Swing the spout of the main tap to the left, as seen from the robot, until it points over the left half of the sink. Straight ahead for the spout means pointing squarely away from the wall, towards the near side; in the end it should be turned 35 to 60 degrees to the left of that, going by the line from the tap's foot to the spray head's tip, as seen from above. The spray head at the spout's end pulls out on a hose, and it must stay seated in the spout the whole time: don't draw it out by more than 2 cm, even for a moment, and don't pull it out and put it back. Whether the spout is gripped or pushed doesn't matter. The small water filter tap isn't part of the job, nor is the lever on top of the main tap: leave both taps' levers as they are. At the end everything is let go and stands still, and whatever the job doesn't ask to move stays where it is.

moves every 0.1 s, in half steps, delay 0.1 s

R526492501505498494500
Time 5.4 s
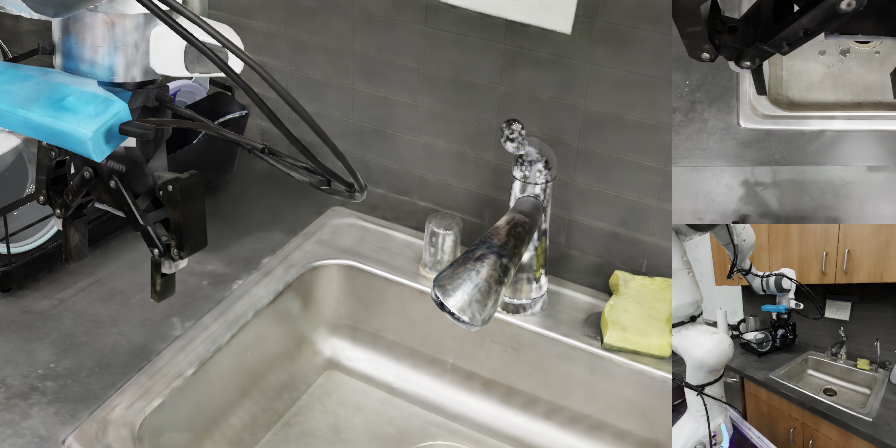C534 R457623409491598483417502556088e408511323

R550486501509498489500
R597474500518494482500
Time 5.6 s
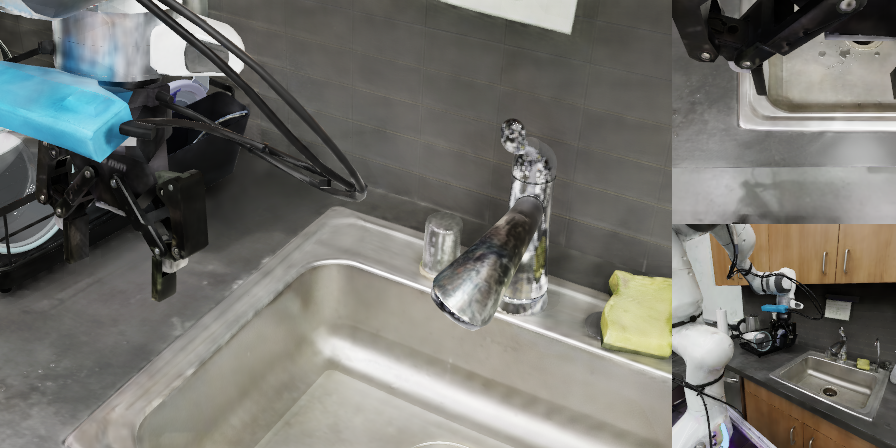C534 R458623409492599485417502556088e408511323

R631464496523492474500
R652458492525490471500
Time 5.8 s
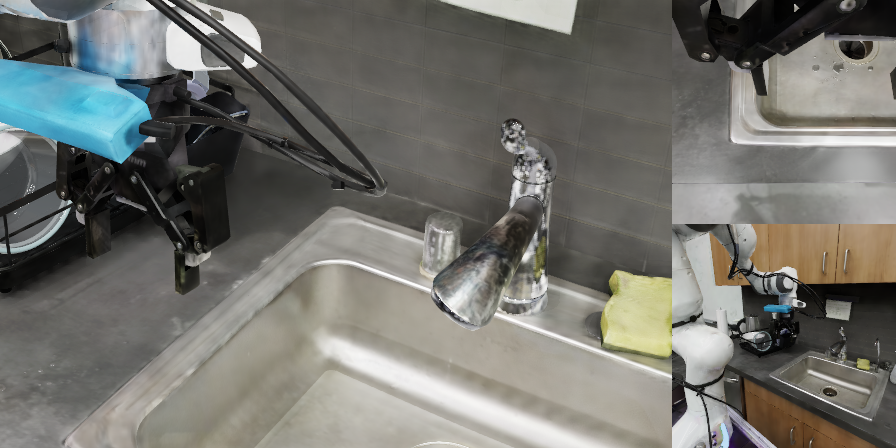C534 R466622411497599490417503555088e408511322

R658456489528490467500
R656460491528488467500
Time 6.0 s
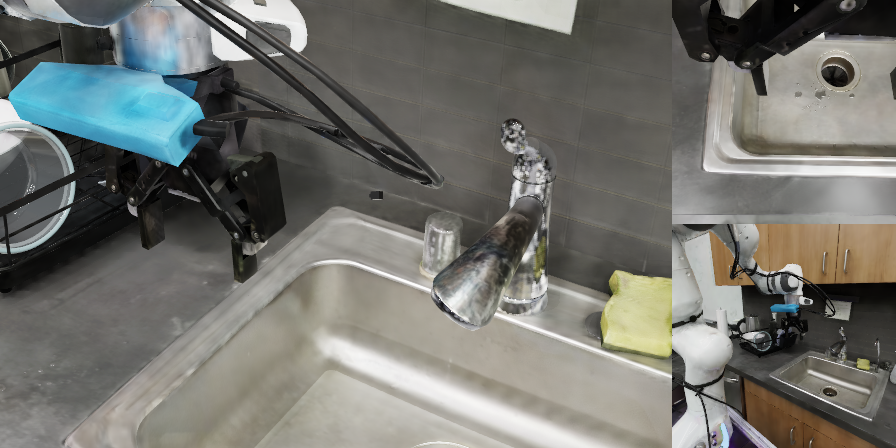C534 R479619411505600497416506554088e409511321

R652466490528488467500
R648474488526488467500
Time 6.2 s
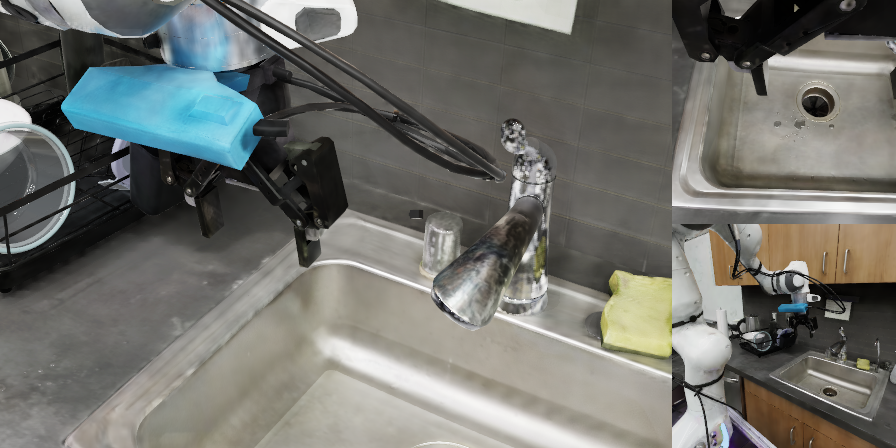C534 R491616411513599506416508553088e409511320

R648482490526488467500
R636490493521490470500
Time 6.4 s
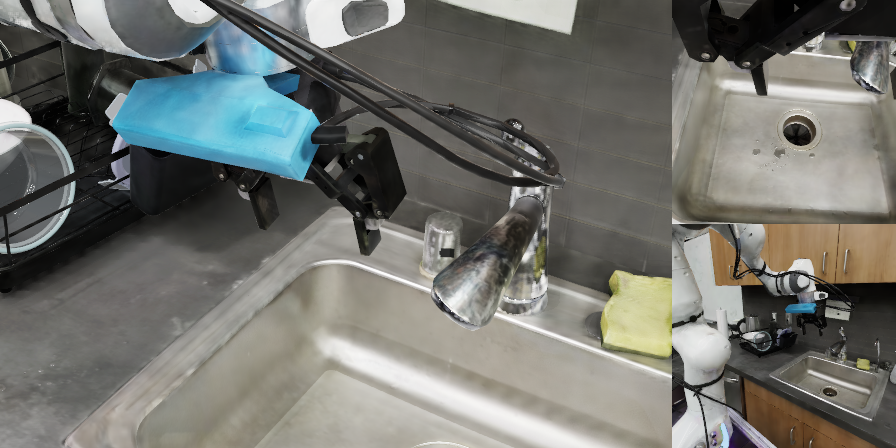C534 R502613411522597514415511552088e410511320

R625498494519490472500
R597502496514492479500
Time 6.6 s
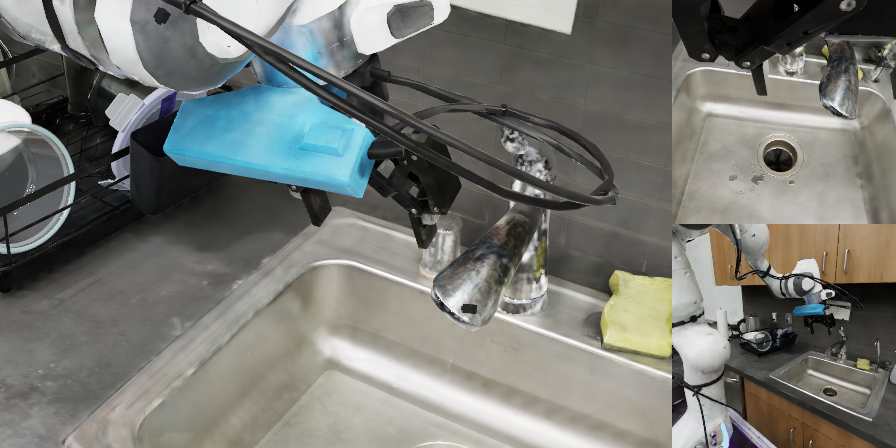C534 R511612410528594520415514551088e412511321

R575506498510492483500
R544504501505494490500
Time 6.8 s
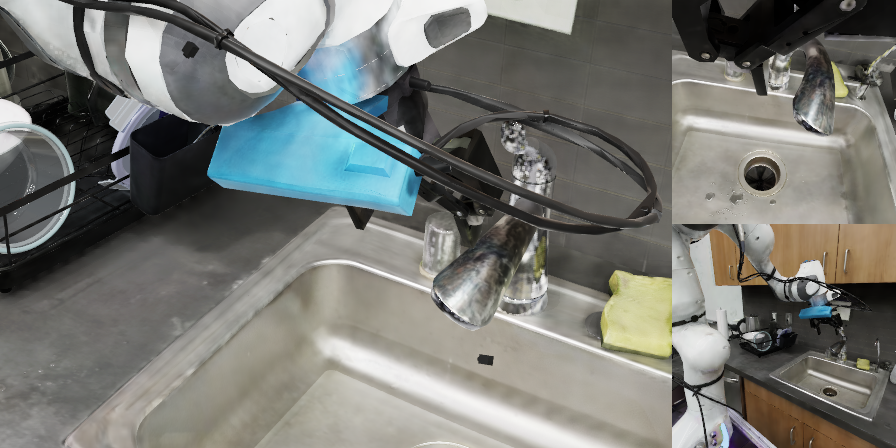C534 R518613410533592523415517551088e414512323

R524502503504496496500
R512500501
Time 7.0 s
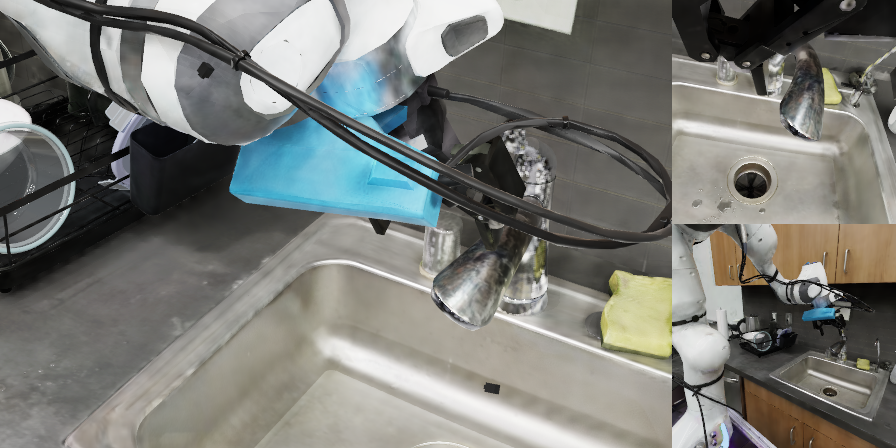C534 R520613410534591524415518550088e415512323

R508498501
R508498501
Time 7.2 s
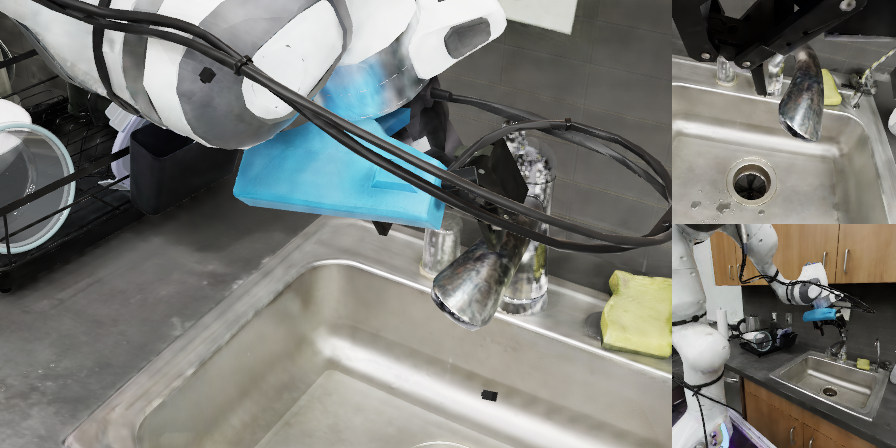C534 R520613410534591525415518550088e415512323

R506498501
R506498501
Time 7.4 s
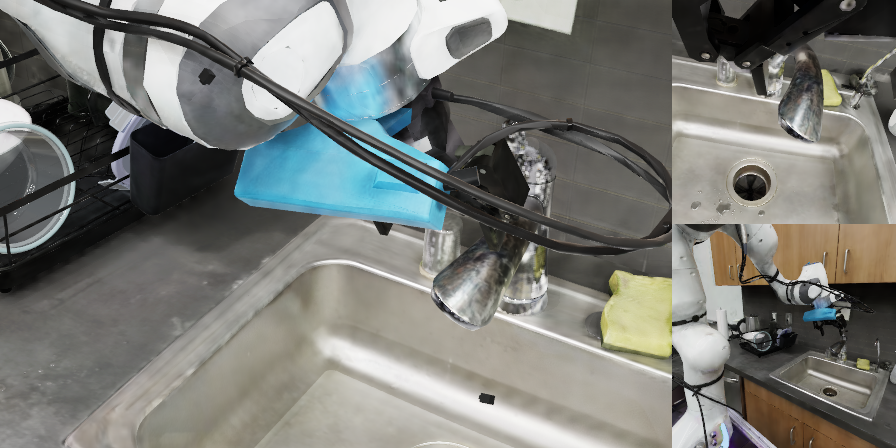C534 R520613410534591525415518550088e415512323

R504498500
hold
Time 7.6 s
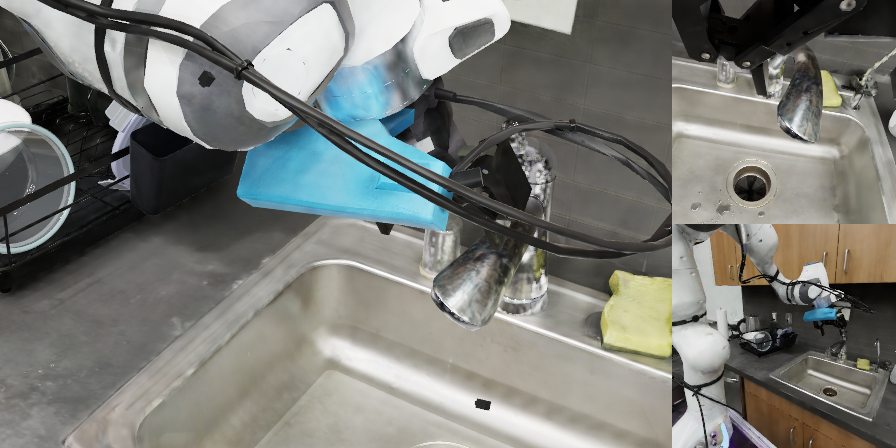C534 R520613410534591525415518549088e415512323

hold
hold
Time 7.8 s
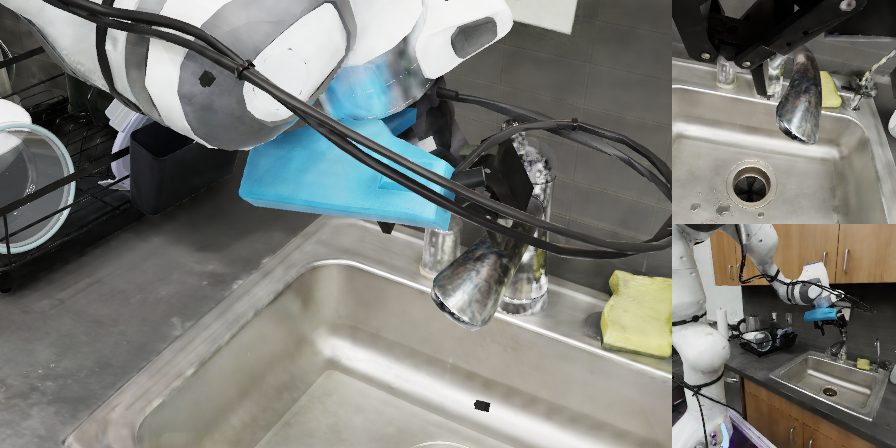C534 R521613410534591526415518549088e416512324

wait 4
R506520515
R513542530500502500500
R522574553502504502500
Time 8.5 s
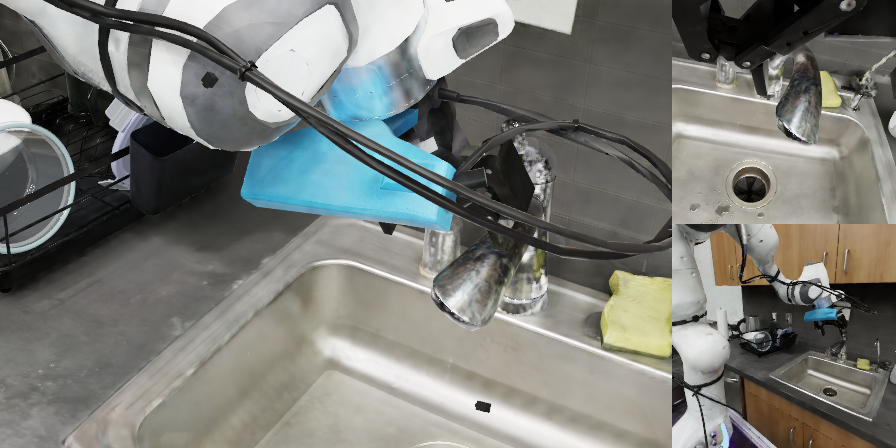C534 R521614411534591526415518549088e417512325

R530598572502506502500
R540608579502506502500
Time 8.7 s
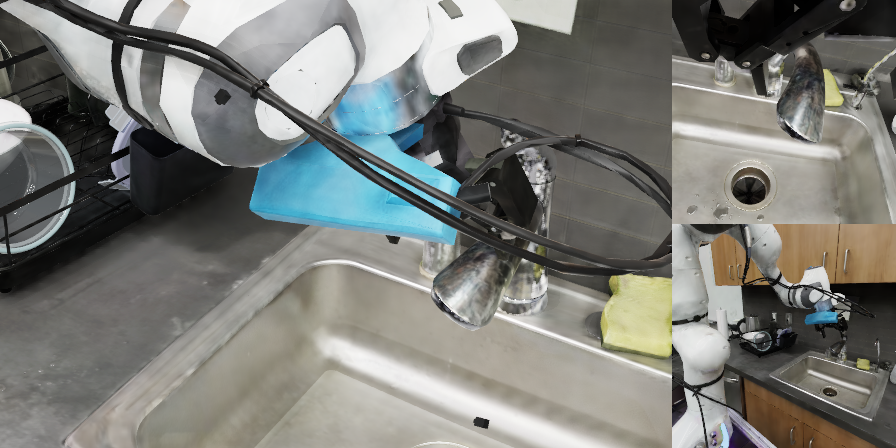C534 R523620414534591526415517550088e421513330

R548608578502506502500
R547592567502506502500
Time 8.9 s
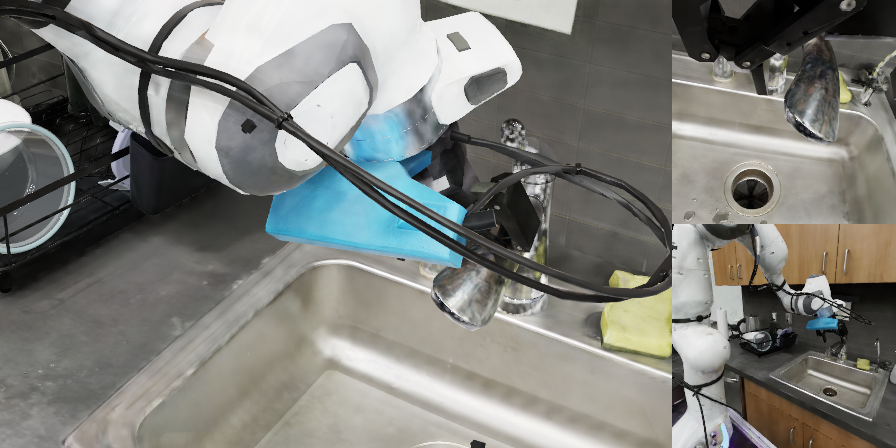C534 R526628419534591526415517551088e426515337

R542574557
R527548545
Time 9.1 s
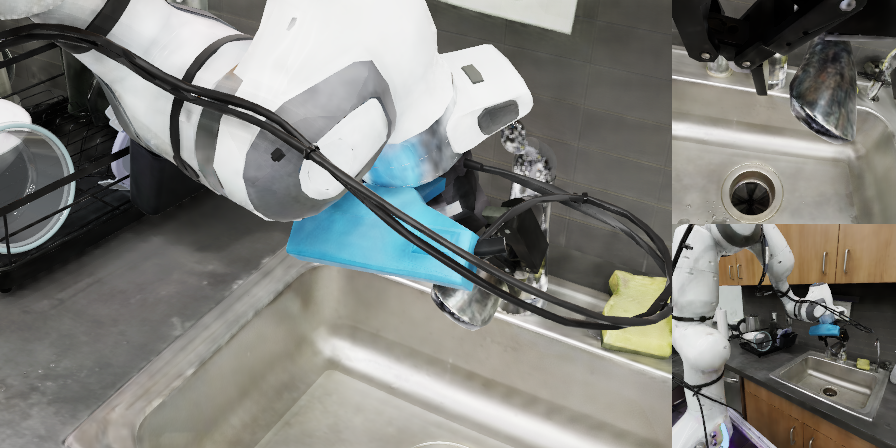C534 R529635422533591525416517552088e431518343

R514530536
R493512529
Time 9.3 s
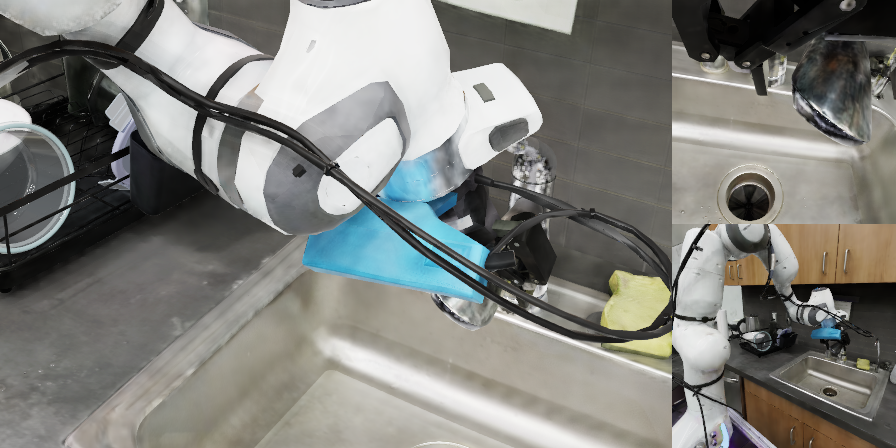C534 R531638425534591525416517552088e434520346

R475502527504500502500
R456494531508508505500
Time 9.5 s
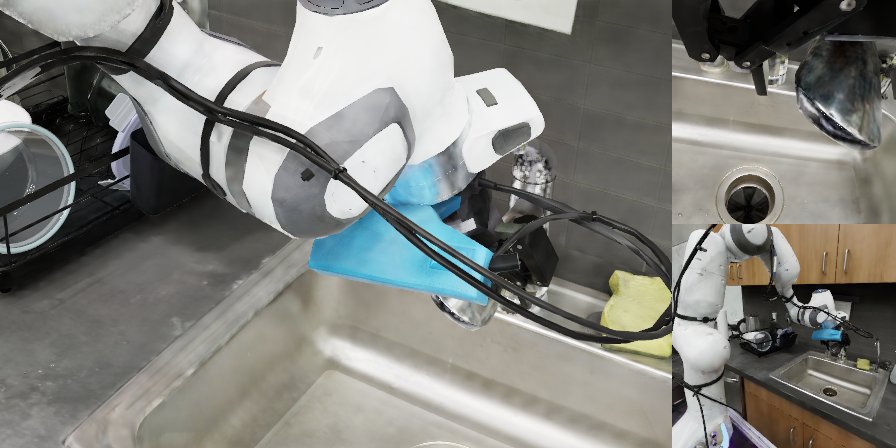C534 R531639426533591525416517551088e435521347

R442492536511516507500
R425490546515528512500
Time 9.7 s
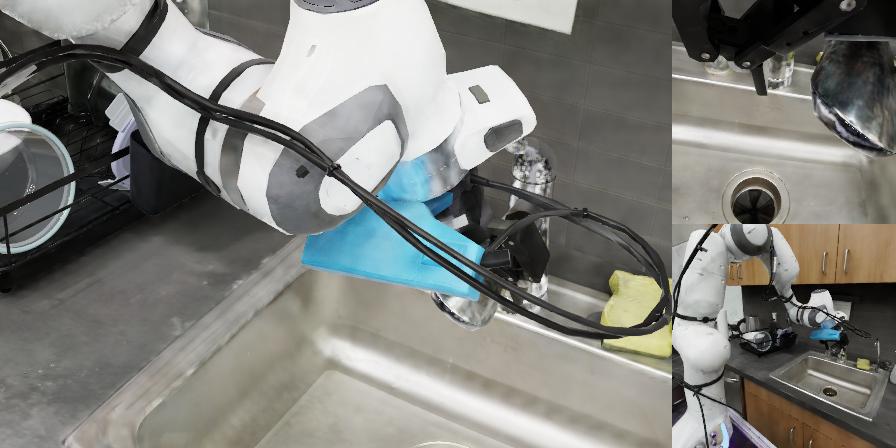C534 R529639429533591526417515553088e434521348

R410488551518536516500
R399484559520540518500
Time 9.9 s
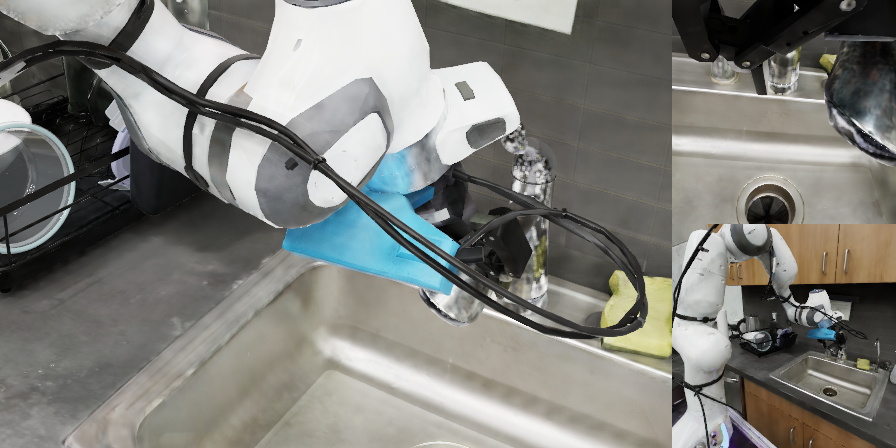C534 R525639433532591527421510560089e433521349

R394482567520540518500
R398480571520542520500
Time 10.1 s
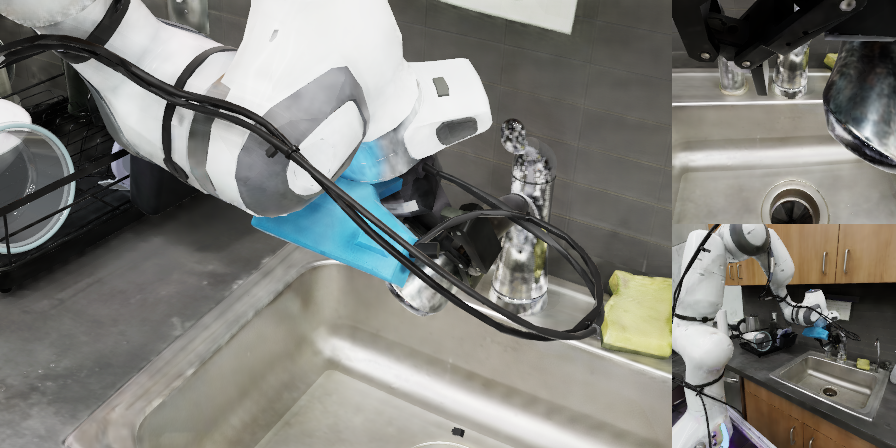C534 R519638438531591529427503568089e431521350

R405480574520542520500
R415480575518542520500
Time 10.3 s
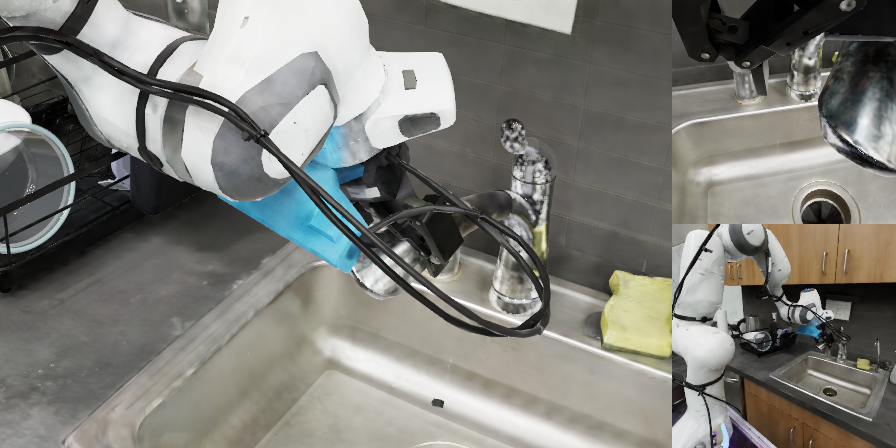C534 R512638444529591531434496575089e429520351

R425478578518542520500
R437480584516542522500
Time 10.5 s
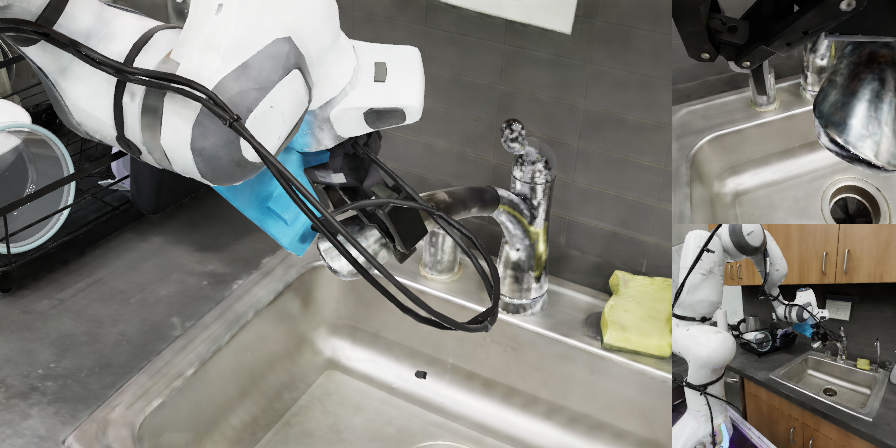C534 R507636450528590533442488581089e427520352

R444484590514542524500
R456488588512538521500
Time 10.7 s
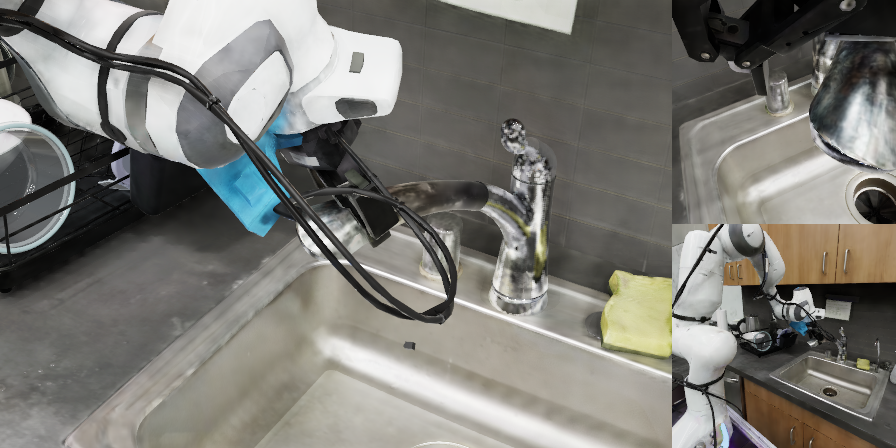C534 R503635455527590534451482585089e427521353

R465492585510534519500
R474494574508528517500
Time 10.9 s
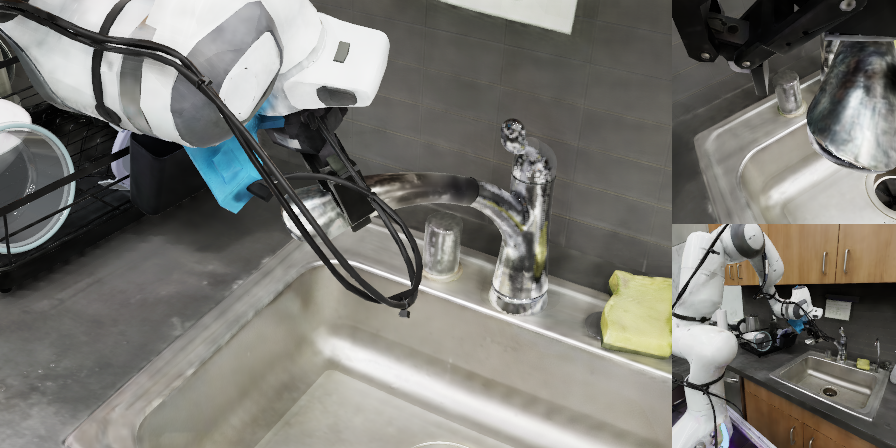C534 R500634461526590535459477588089e426522356

R481494562506524515500
R487496547503520510500
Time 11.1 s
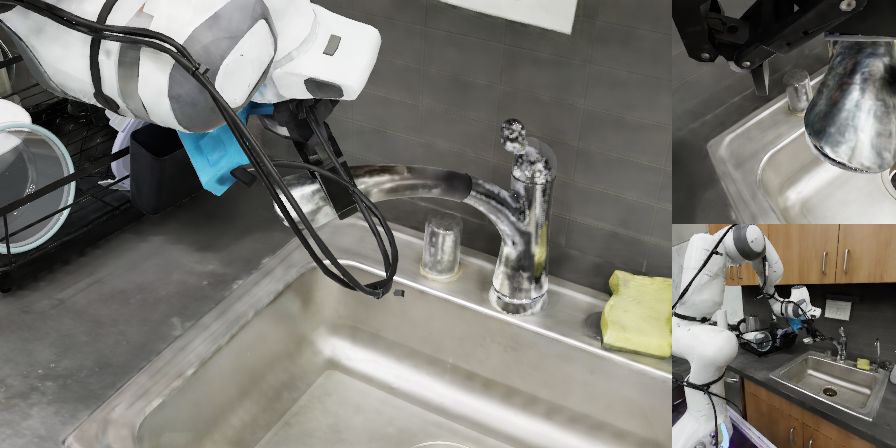C534 R499634466525590536465474590089e426523358

R490496535501516508500
R494494517499510506500
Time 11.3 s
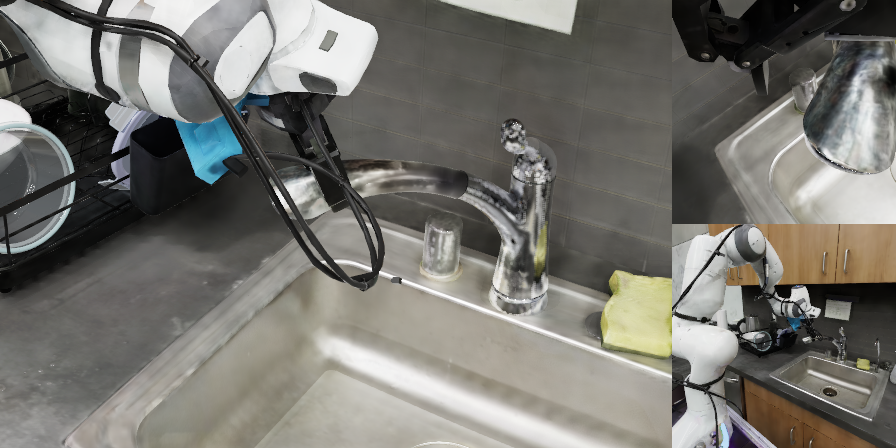C534 R498634468524590536469472591089e426524359

R496492502500508504500
R494474481500506504500
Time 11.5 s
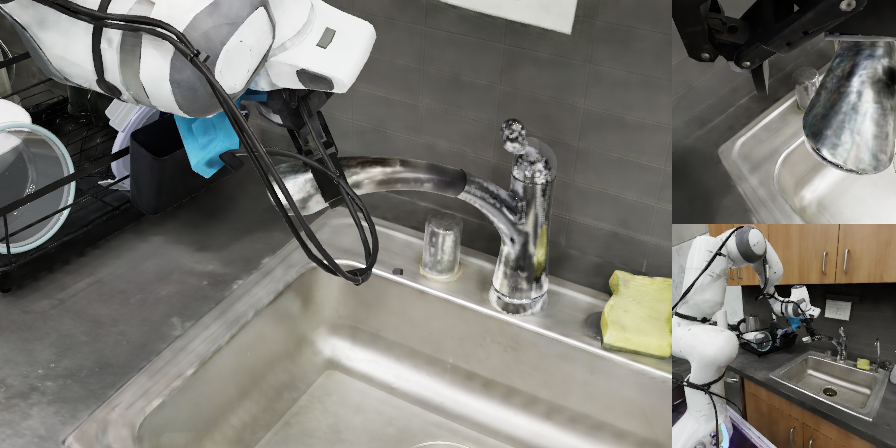C534 R498634469524590536469472591089e426524360

R490458467
R474426447
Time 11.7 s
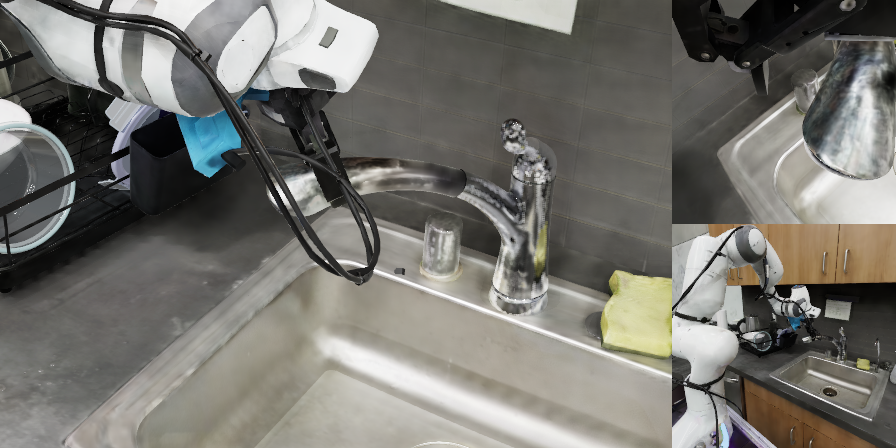C534 R500633469525590536470472591089e426524359

R458402427
R436388404
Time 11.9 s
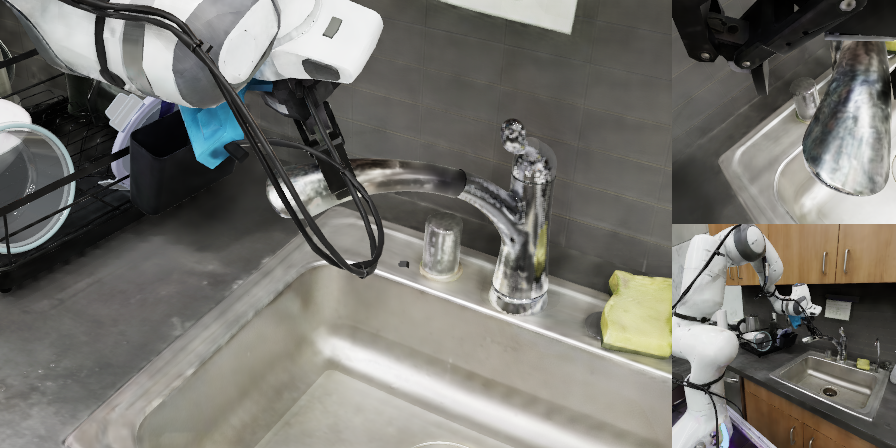C534 R500627467525590537471471591089e425522355

R422386387496502504500
R416408380496502504500
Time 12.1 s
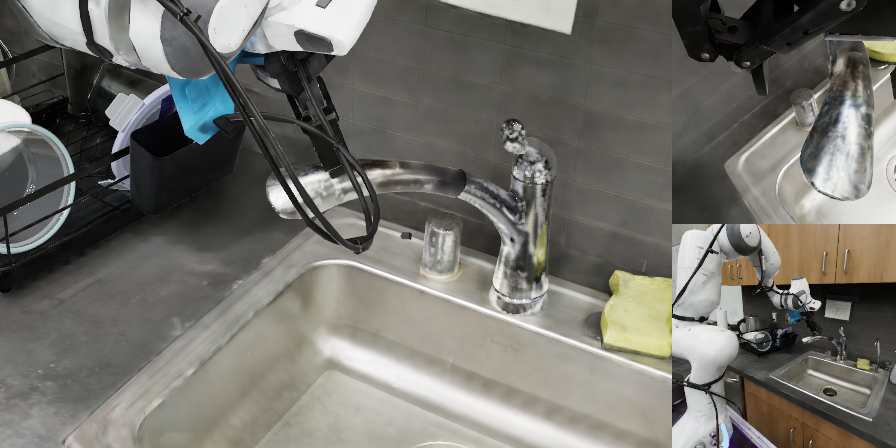C534 R497619463525590537470471591089e422518348

R417430378496502504500
R434462404496502504500
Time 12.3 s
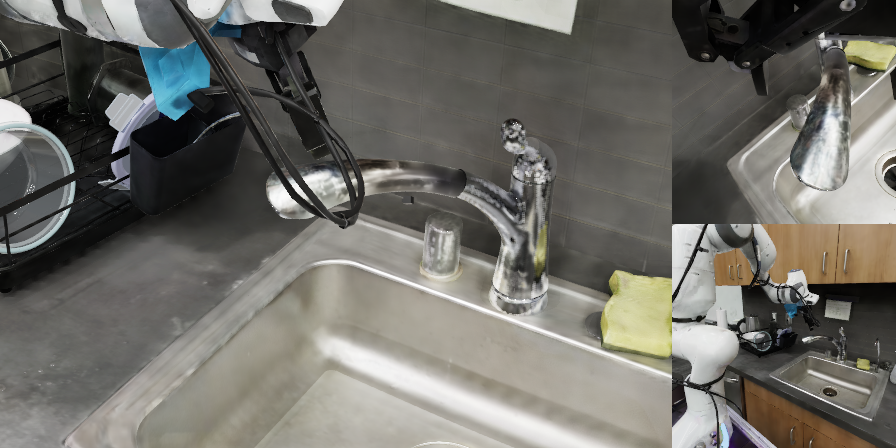C534 R493612456524590537470470591089e419515339

R451484430496504504500
R467498454494504501500
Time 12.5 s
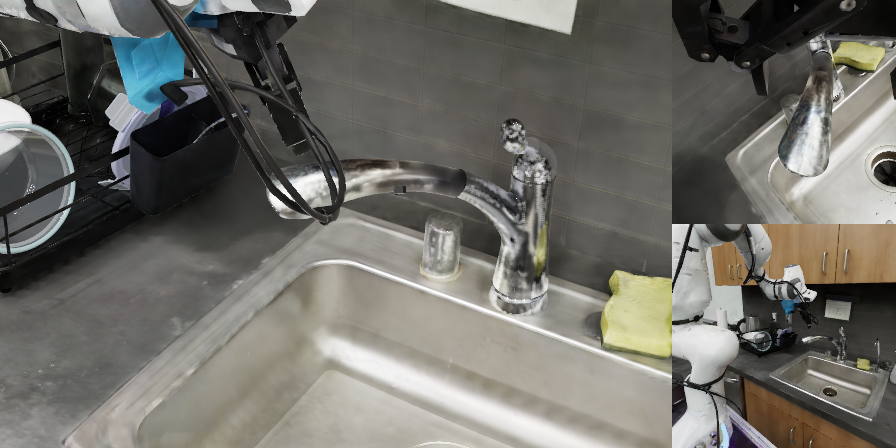C534 R490610452524590537470470591089e418513334

R475504469494504501500
R481504476494504501500
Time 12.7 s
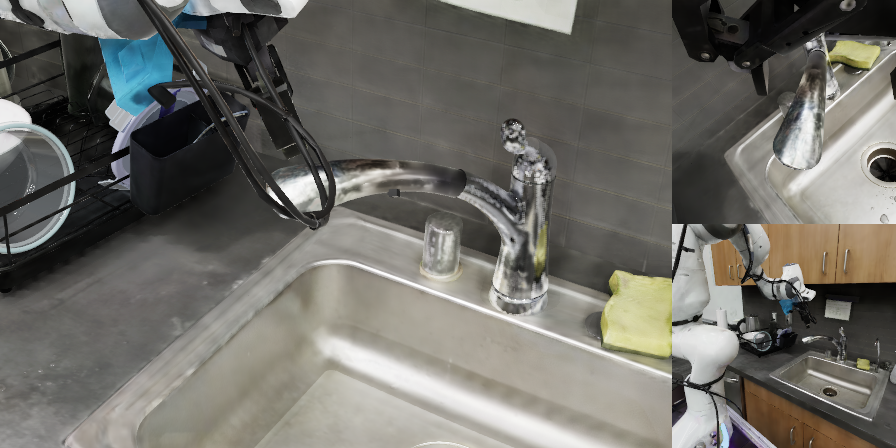C534 R489609450524590537471470591089e417513332

R482502478494502501500
R486498480
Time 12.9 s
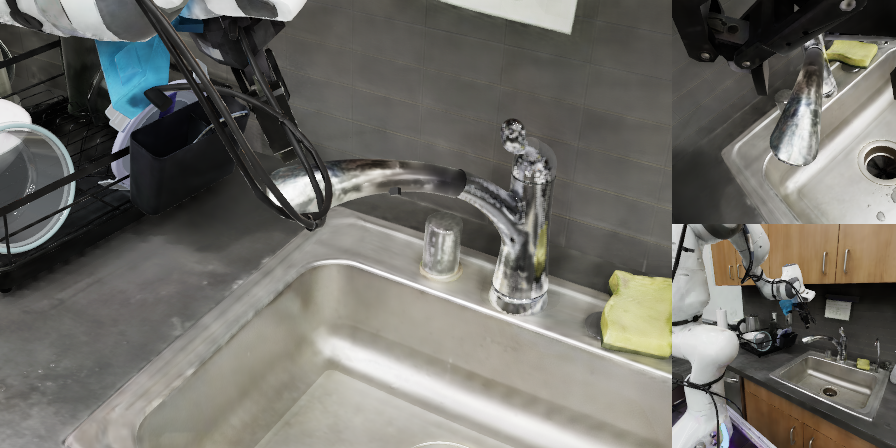C534 R488610449524590536471472591089e417512331

R490496485
R495496489
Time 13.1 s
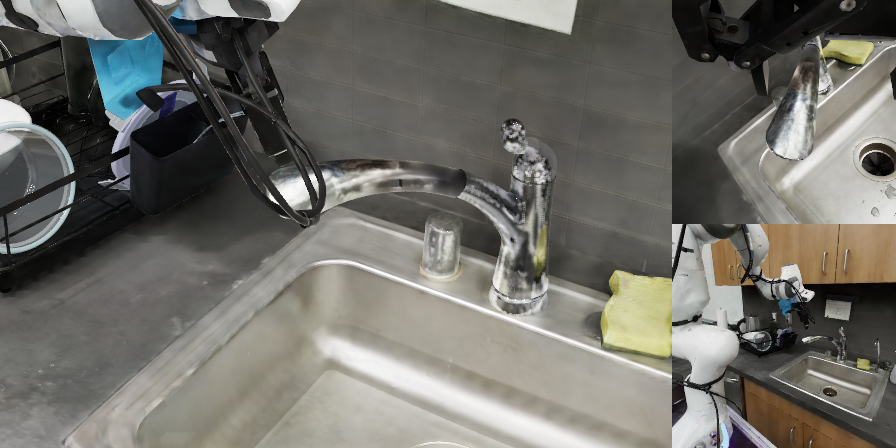C534 R487610448524591535471472592089e416512330

R498498496
hold
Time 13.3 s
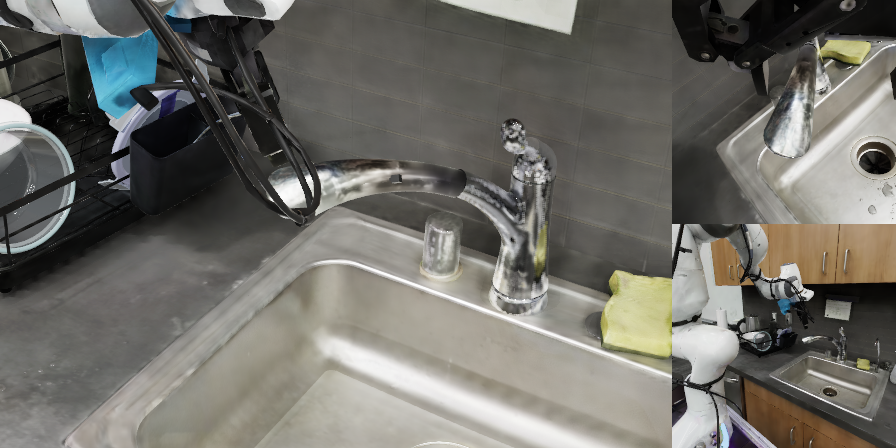C534 R486609447524591535472472592089e416512329

hold
R502502504
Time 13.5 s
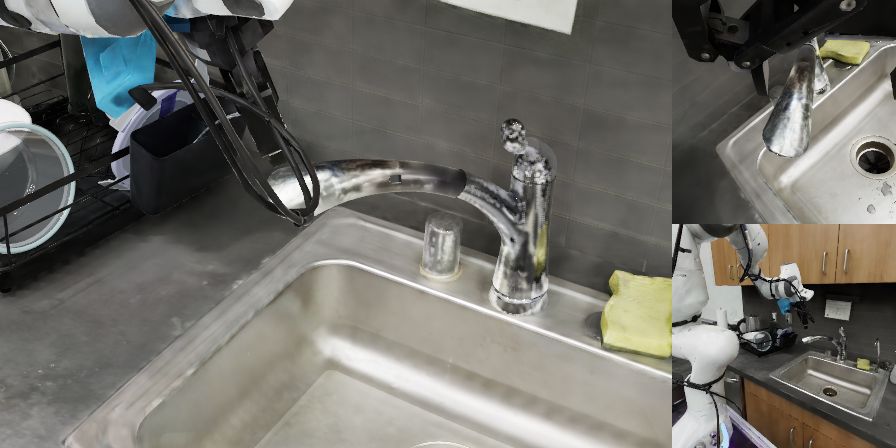C534 R486610447523591534472472592089e416512329

R502502504
R502502504
R504502502
R504502502
R504502502
R504502504
R502502504
R502502504
R502502504
R502500504
R502500504
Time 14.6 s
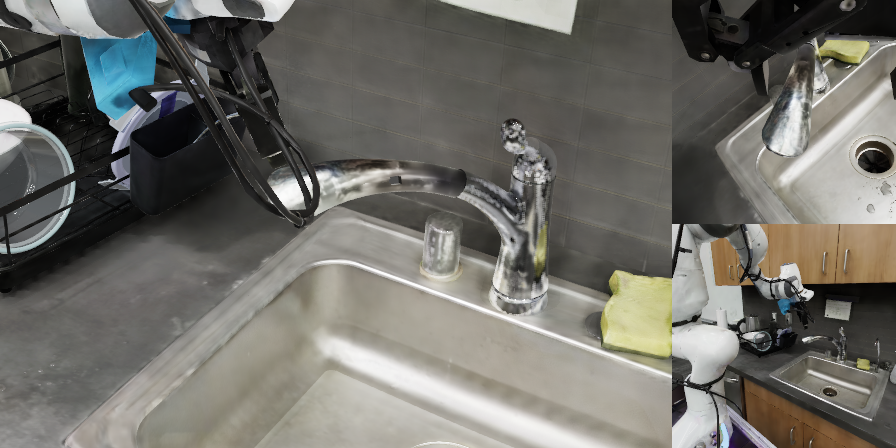C534 R486610447523591534472473592089e416512329

R502498504
R502498504
R502498504
hold
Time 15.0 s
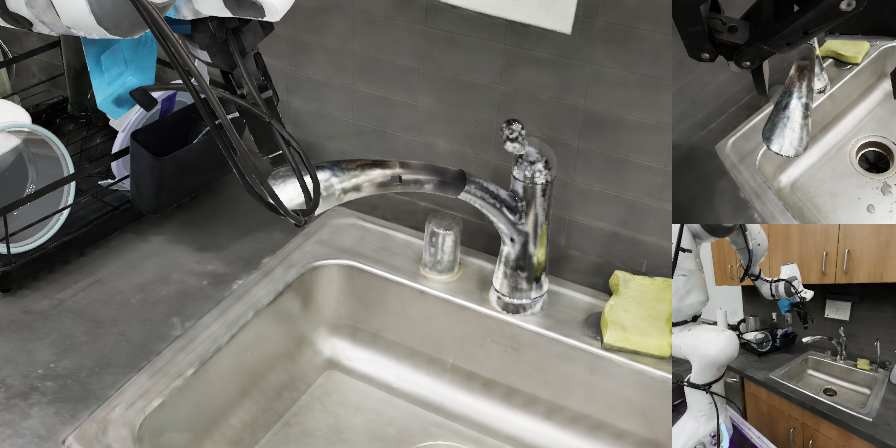C534 R486610447524591534472473592089e416512329

hold
hold
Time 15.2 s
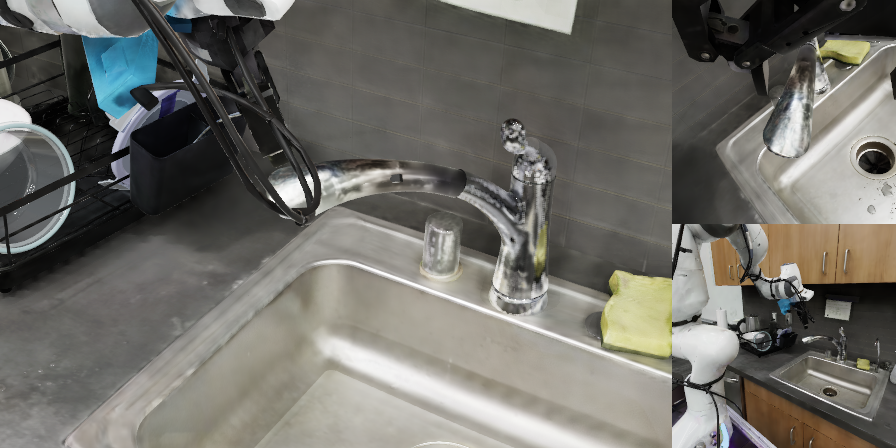C534 R486610448524591534472473592088e416512329

hold
hold
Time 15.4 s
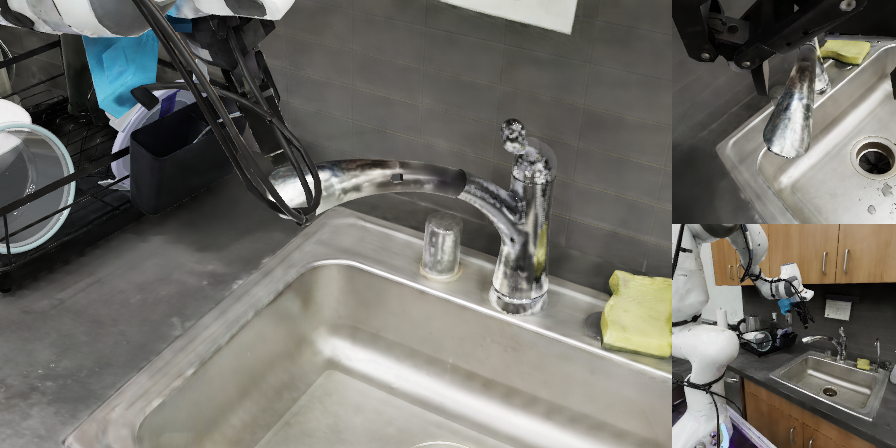C534 R486610448524591534472473592088e416512329

hold
hold
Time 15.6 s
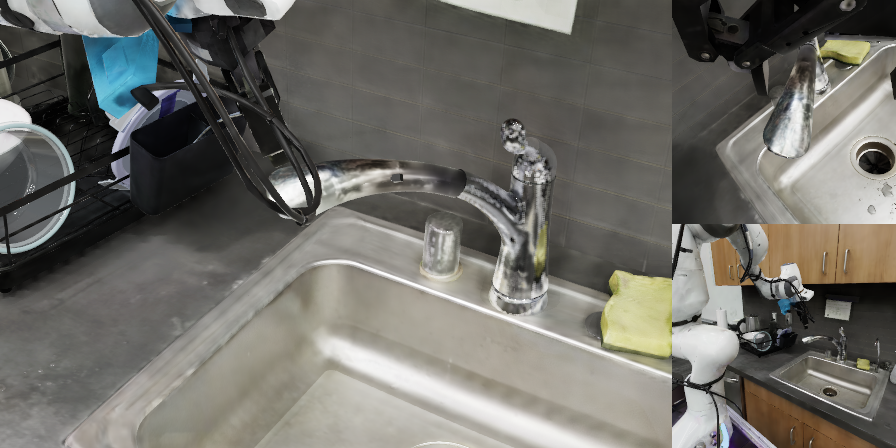C534 R486610448524591534472473592088e416512329

hold
hold
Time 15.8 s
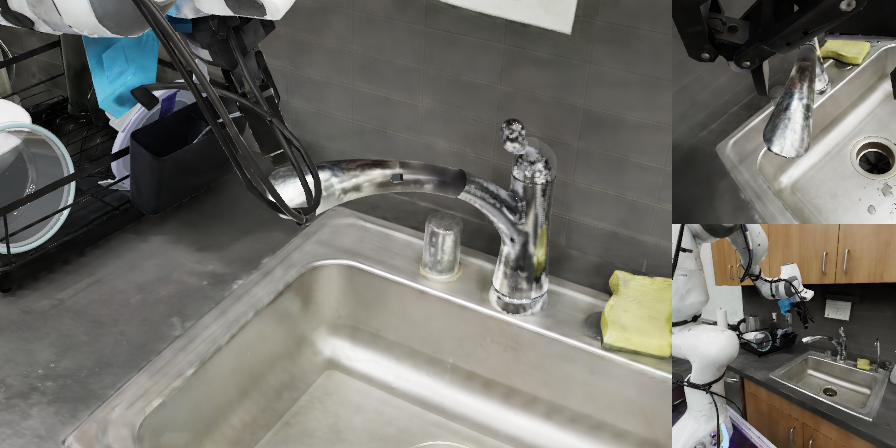C534 R486610448524591534472473592088e416512329

done
